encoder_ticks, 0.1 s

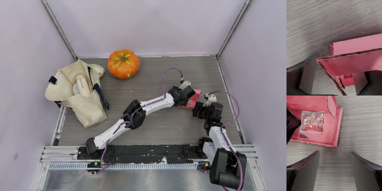R joints -14 51 10 4 -14 -2, 251 -328 42, 81 4 -58, -2 -99 -10, 60. L joints -62 155 141 -42 -27 -32, 342 -210 21, 63 -22 -75, -36 -93 -3, 65. Camera -168 12 962, 50 1 -87, -1 -100 -2
1890,2624,2159,2097,1889,2020,60,1347,3812,3650,1567,1738,1684,65

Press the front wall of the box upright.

1895,2652,2141,2153,1893,2013,60,1348,3820,3649,1543,1748,1687,65
